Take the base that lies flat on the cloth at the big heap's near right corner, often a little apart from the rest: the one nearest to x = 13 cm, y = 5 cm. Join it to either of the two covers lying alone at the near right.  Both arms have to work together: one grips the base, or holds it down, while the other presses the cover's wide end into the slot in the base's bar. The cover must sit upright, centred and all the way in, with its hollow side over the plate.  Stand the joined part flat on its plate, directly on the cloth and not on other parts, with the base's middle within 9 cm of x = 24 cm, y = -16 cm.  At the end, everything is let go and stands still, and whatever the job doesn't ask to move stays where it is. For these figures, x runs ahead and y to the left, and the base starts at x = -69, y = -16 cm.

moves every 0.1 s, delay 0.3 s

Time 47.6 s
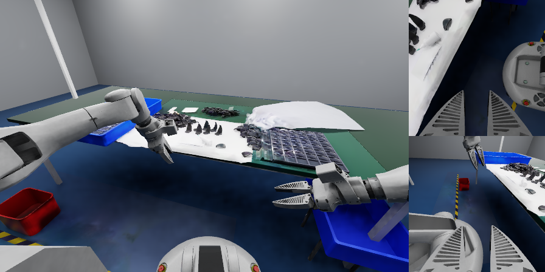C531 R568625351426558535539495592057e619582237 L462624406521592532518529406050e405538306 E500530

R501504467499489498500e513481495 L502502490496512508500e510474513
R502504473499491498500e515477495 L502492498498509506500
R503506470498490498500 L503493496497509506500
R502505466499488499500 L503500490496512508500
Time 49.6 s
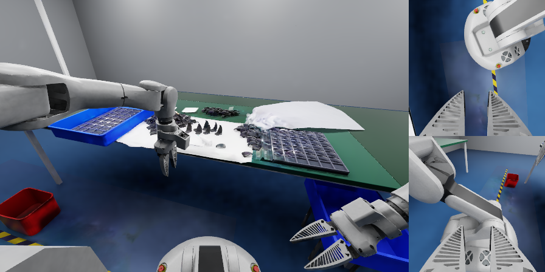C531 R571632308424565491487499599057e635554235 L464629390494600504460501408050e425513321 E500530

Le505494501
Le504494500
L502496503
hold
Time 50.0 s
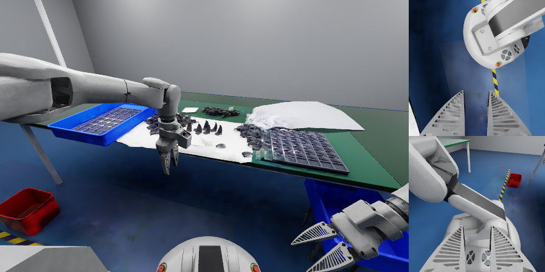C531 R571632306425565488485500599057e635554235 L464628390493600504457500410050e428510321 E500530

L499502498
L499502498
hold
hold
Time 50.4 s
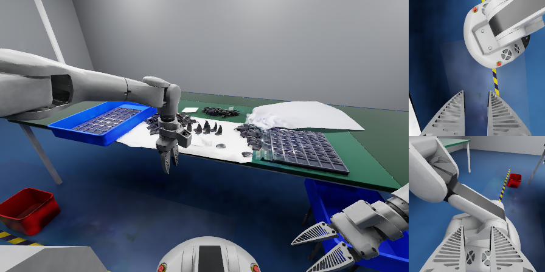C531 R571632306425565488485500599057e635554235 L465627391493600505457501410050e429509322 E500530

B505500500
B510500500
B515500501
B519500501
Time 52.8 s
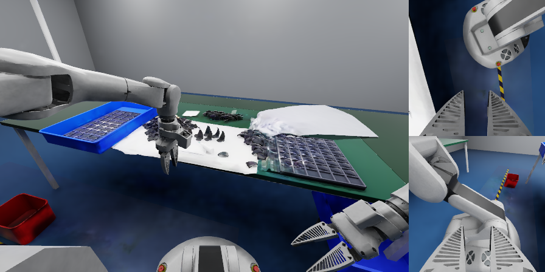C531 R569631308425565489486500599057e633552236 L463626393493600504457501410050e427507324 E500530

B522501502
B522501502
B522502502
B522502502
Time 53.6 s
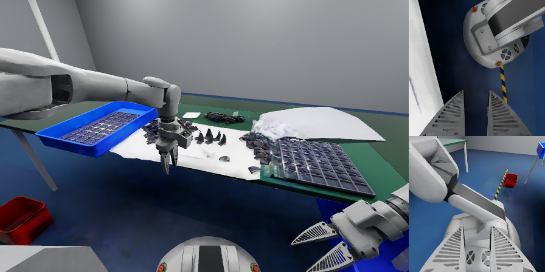C530 R569632308425565490487500599057e632553236 L463627394493600504456501410050e427508325 E500530

B522502502
B522502501
B522502501
B522503502
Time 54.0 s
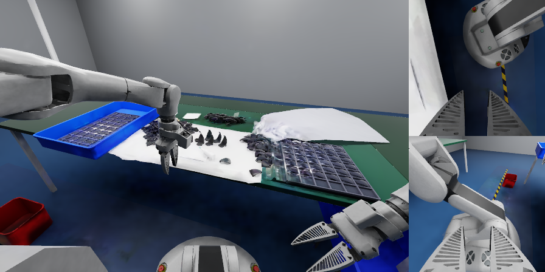C530 R566629310425565489486500599057e630551239 L460624395493600504456501410050e424506327 E500530

B522503502
B522503502
B522503502
B522502502
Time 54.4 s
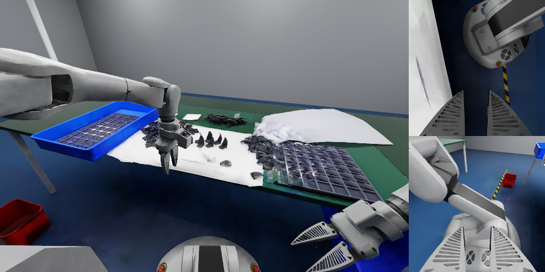C530 R565631306425565489486500599057e629553235 L459626392493600504456501410050e423508323 E500530

B522502502
B522502502
B522502502
B522502502
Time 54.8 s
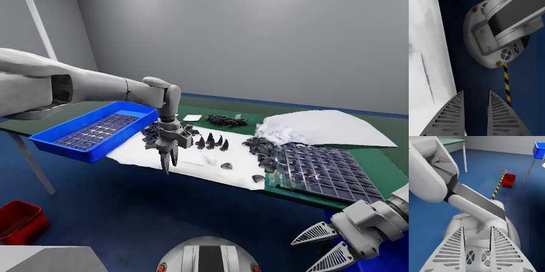C530 R567632306425565489486500599057e631553235 L461627391493600504457501410050e425508322 E500530

B522503502
B522503502
B522503502
B522502502
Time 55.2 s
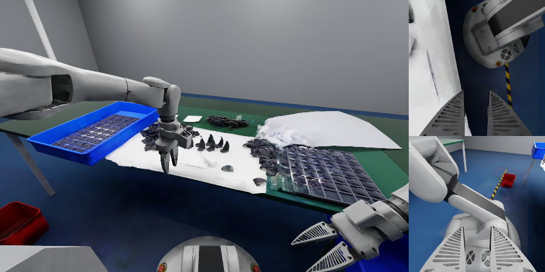C530 R571635305424565490487500599057e635556233 L467630392493600504455501411050e430511324 E500530

B522502501
B522502502
B522502502
B522503502
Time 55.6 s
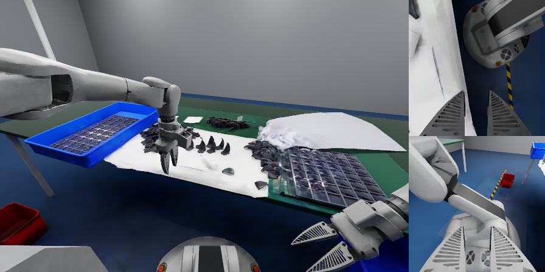C530 R573628307425565489486500599057e637549236 L467623392493600504457501410050e431504323 E500530

B522503502
B521503502
B521502502
B522502502
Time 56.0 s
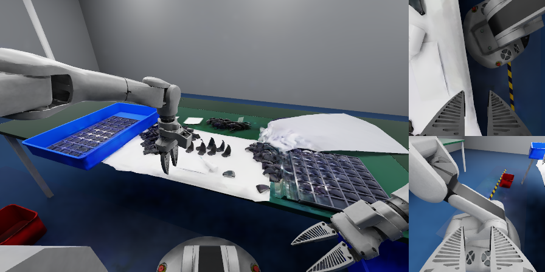C531 R566631306425565489486500599057e630552234 L461626391493600504456501410050e424507323 E500530

B522502502
B522502501
B522503501
B522503502
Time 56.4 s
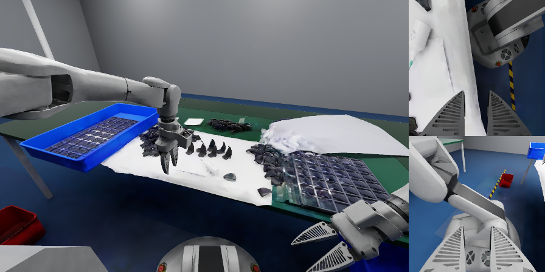C531 R562631309425565489486500599057e626553237 L457626394493600504456501410050e420508326 E500530

B522503502
B522502502
B522502502
B522502502
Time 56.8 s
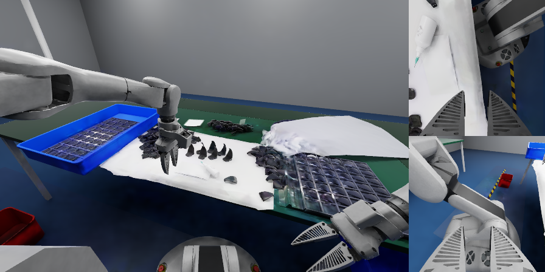C530 R565631308425565489486500599057e629552237 L460626393493600504456501410050e424507325 E500530

B522502502
B522502502
B522503502
B522503502
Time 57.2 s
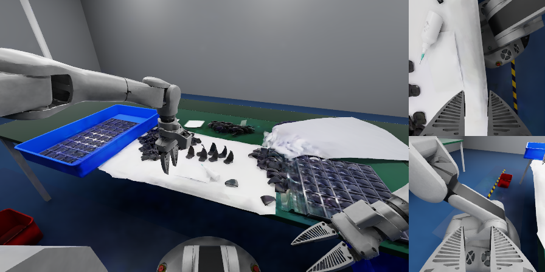C530 R564632306425565489486500599057e627554235 L458627392493600504456501410050e422509323 E500530

B522503502
B522502502
B522502502
B522502502
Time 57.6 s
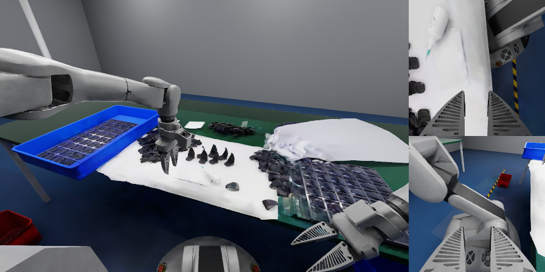C530 R566631306424565490487500599057e630552235 L461626393493600504455501410050e424507324 E500530

B522502502
B522502502
B522503501
B522503502
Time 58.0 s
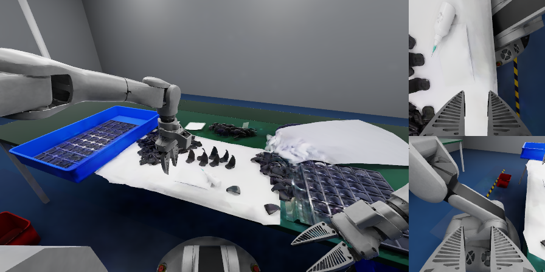C530 R566629305424565490487500599057e629550233 L461624391493600504455501410050e424505323 E500530

B522503502
B522502502
B522502502
B522502502
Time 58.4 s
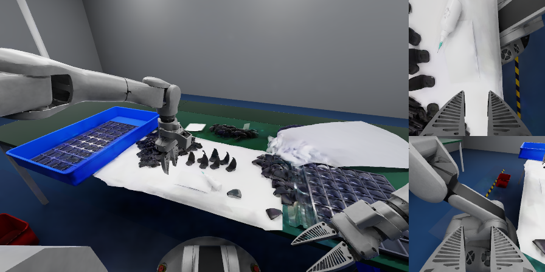C530 R568629307424565490487500599057e631551235 L463624393493600504455501410050e426506325 E500530

B522502502
B522502502
B522503502
B522503501
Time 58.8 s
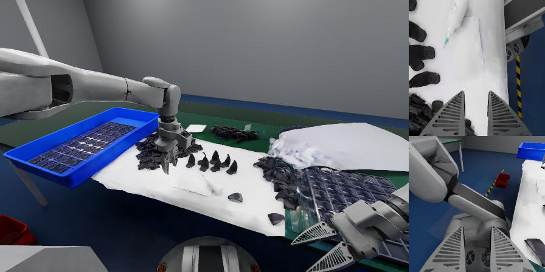C531 R567634308424565490487500599057e630555236 L462629394493600504456501410050e425510326 E500530

B522503501
B522502502
B522502502
B522502502
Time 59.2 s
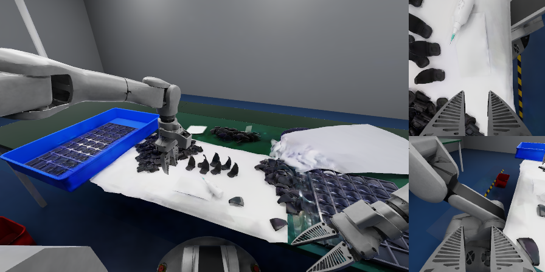C531 R566628304425565490487500599057e629550232 L460623390493600504456501410050e424504321 E500530

B522502502
B522502502
B522503502
B522503502
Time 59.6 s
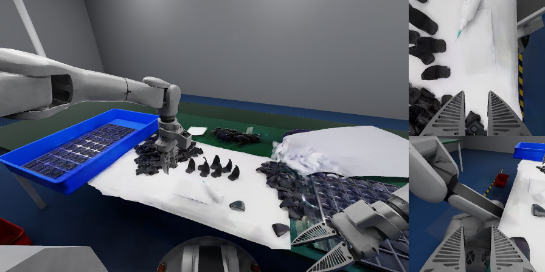C531 R565628306425565489486500599057e628549234 L459623391493600504456501410050e423504323 E500530

B522503502
B522502502
B522502502
B522502502
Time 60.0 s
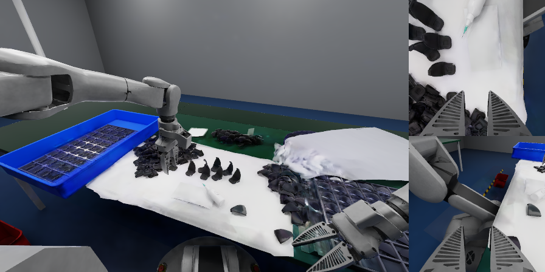C530 R567631305425565490486500599057e631552233 L462625391493600504456501410050e425507322 E500530

B522502501
B522502502
B522502502
B522503502
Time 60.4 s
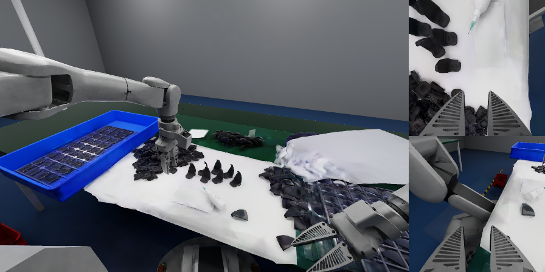C531 R566630308424565490487500599057e630552236 L461625394493600504456501410050e424507326 E500530

B522503502
B522503502
B522502502
B522502502
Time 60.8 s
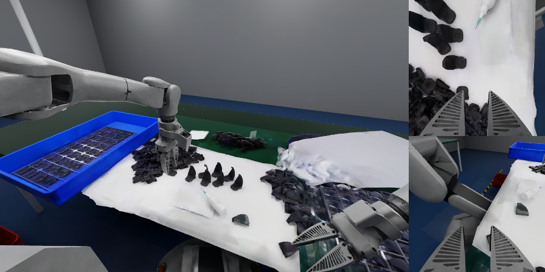C530 R568628309425565489486500599057e632549238 L462623394493600504457501410050e426504325 E500530

B522502502
B522502501
B518502501
B513502501
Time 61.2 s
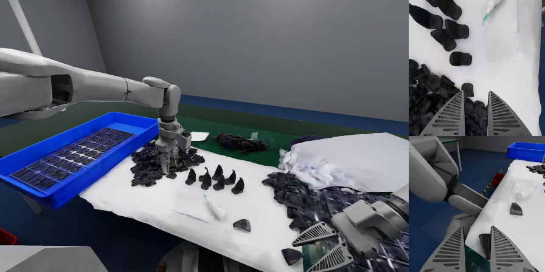C531 R567632306425565489486500599057e631553235 L462627392493600504456501410050e425508323 E500530

B508502501
B504503500
hold
hold
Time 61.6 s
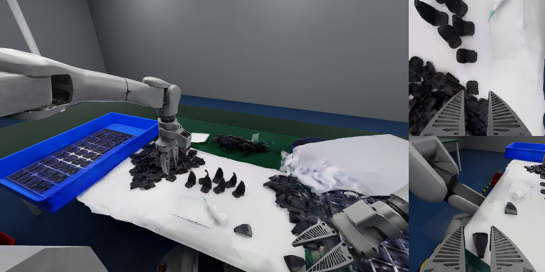C530 R568631307425565489486500599057e632552236 L463626393493600504456501410050e426507324 E500530

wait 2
R499507502500499500500 L501507502500500499495
R499515504 L502515503500501499495
R499517508 L503523503
R500516508502499499500 L503527504500502500500e518506507
R501513507 L502527503e518504506
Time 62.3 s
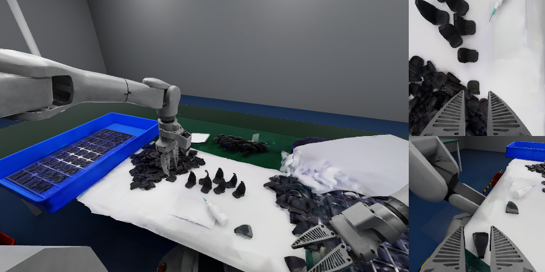C530 R566633306425565488485501599057e631551237 L461626392493600505456501410047e425507323 E500530

R501512506e496513502 L504517506
R501508506e495517498 L502515502
R499505507 L500516499
R500505503 L499512500
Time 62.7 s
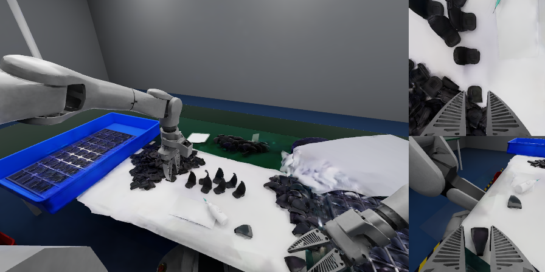C530 R566640306425565487484501599057e632551241 L462636394493600505454501411045e430510325 E500530

R501504501 L499510500e509500502
R501502501 L499507500e509497502
R501502500 L502500503
R501502500500500500460 L501499502500501500460
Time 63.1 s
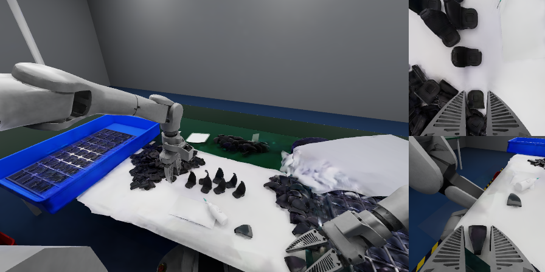C530 R566642308425565488484500599057e630555241 L462642393494600504455501411045e432513326 E500530

R501502499500500500460 L500500501500501500460
R500501500500500500462 L499500501500500500467
R500500500500500499466 L499500500500500500467
R500500500500500500466 L499500500500500500467
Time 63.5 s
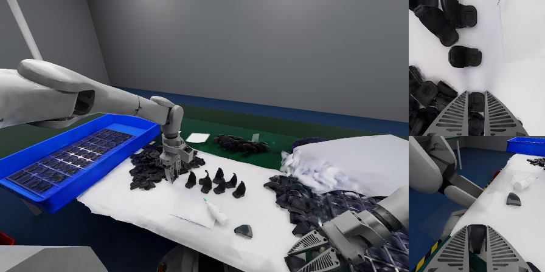C530 R566642308425565489485500599034e630555241 L463643393494600505454501411033e434512327 E500530

R501501499500500500466e499503498
R500498500 L500500498
R500496500 L501499495
R499492500 L501498492
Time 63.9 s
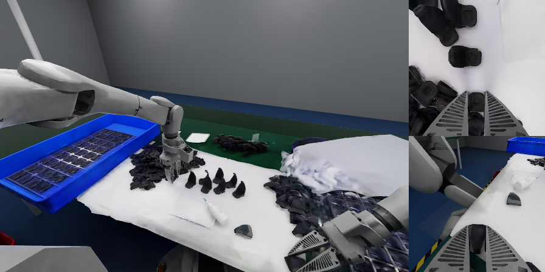C530 R566642308425565488485500599034e630555241 L463643394494600505454501411033e434512326 E500530

R499489500500499500490 L501497490
R496488500504497501490 L500494491e497487498
R494487501507495501490 L499491494500501500490e499485498
R492488500508492502490 L499487497501507500490
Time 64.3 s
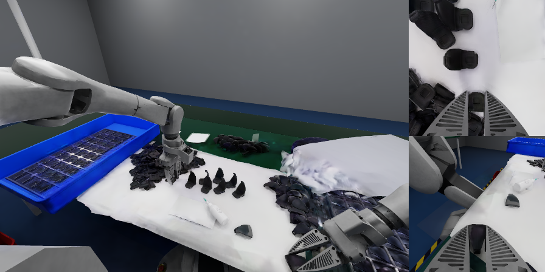C530 R566640308425566488484499599034e630555240 L463642390494600504453501412033e432510326 E500530

R492488502509491502490 L500489494501513500490
R493487505510492501490 L498490493500516500490
R493486505510492501490 L498490493500517499490
R494490503508494501490 L497492494500514500490
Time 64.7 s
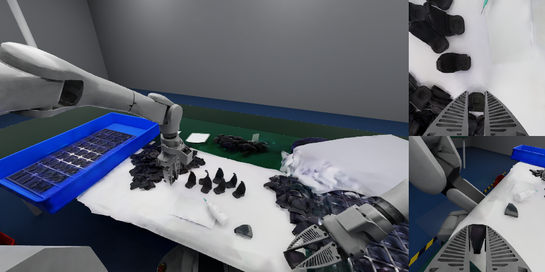C530 R564635309425565489476489597034e630554240 L463640388493600505448501415033e431506325 E500530

R496492503506496501490 L499493495500511500490
R497495503503498501490 L500496498500506500490
R499498502 Le502495499
Le503496500
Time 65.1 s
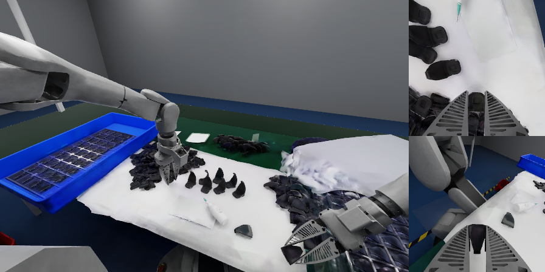C530 R562631310426566489467478592034e630555241 L462636385495600506431501427033e427503323 E500530

L502498501
L502499501
hold
hold
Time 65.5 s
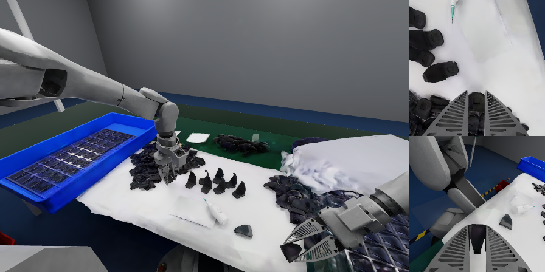C530 R562631311425566489466476591034e630555241 L461636385495600506429500430033e427501323 E500530

R494499503503498500490 L500500499500503499490
R489498506505496500490 L499500498500507499490
R481497511510492500490 L495501496500513500490
R474495516514489500490 L495501494499517501490
R470492521517488500490 L495500493499518500490
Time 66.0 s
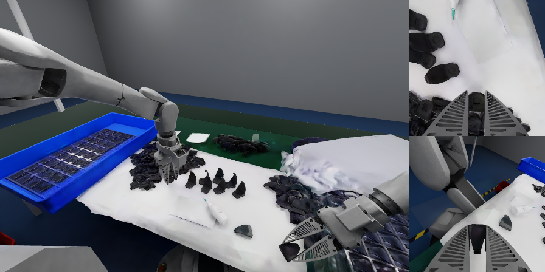C530 R560631311425566489465474590034e630555242 L462636384496600506427501432033e427501323 E500530

R470491523518488500490 L494500495499519500490
R469490523517488501490 L493500494499519500490
R468489523517488501490e488524519 L493501494499519500490
R467488525518488501490 L493501494499519500490
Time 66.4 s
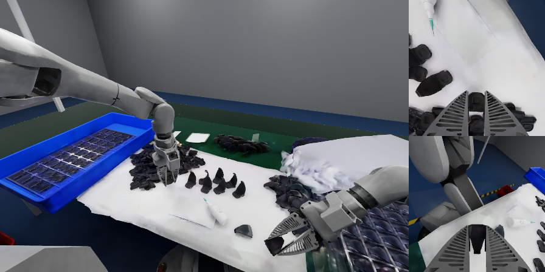C530 R550631315427568490452460578034e629558247 L461636382497600506413500451033e425501322 E500530

R467490522517488502490 L493500494499519500490
R467491522517488501490 L493500494499519500490
R467491522517488501490e489511527 L493501493499519501490
R467491521516487501490e490507529 L493501493499519501490
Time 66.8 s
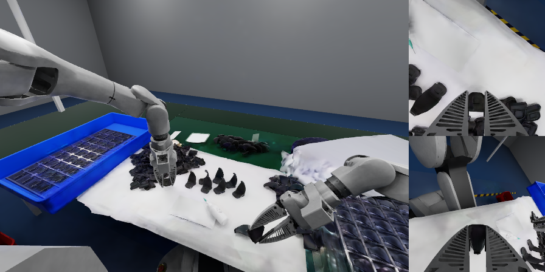C530 R538629323429570493440444557034e625566254 L459637380499600505403500478033e425500322 E500530

R470490523516487500490 L495500494500519500490
R468490524517487500490 L496499495500519499490
R467492522516487500490 L496499494499519500490
R466492520516487500490e482507530 L495500493499519500490
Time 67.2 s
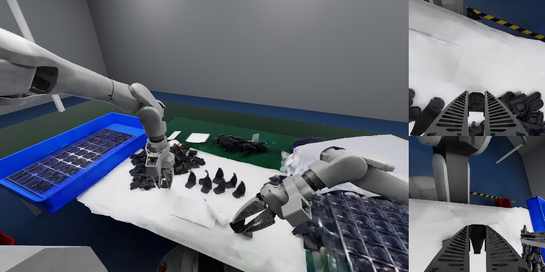C530 R525628329429571495432434532034e620572264 L457637377500600504400500505033e425500322 E500530

R467492521516487500490e483503530 L495501494499519500490
R468491522516488500490 L496501492499519500490
R467491521516488500490 L496501491499519500490
R466492518515487500490 L496501491499518499490
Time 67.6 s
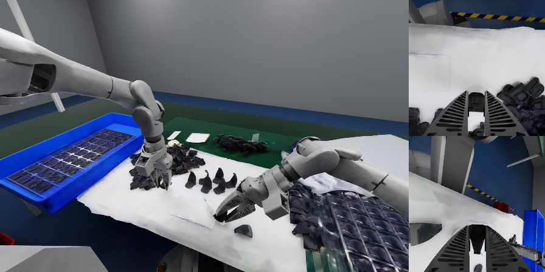C530 R513627336431572497428431504034e611577275 L455637376502600504406501533033e424499321 E500530

R466493518515486500490 L496501492499518499490
R465494518515486500490e475498529 L496501492499519500490
R464494517514486500490e478494528 L497500493500519500490
R468494520514487499490 L498501494500519499490
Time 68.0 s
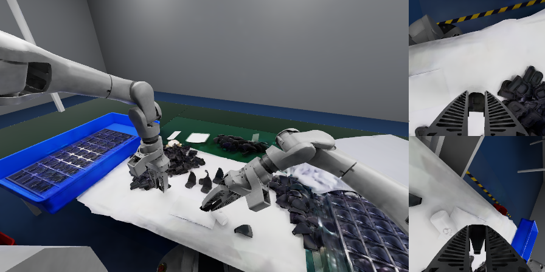C530 R501626344432574501428435476034e601580285 L454637374504600503418501557033e422499320 E500530

R467495519514487499490 L499502496500519499490
R465496515514486499490 L500502498501519499490e500491497
R464495515514486499490e478489522 L501502499501519498490
R464495516514486499490e486483523 L503501500502520498490
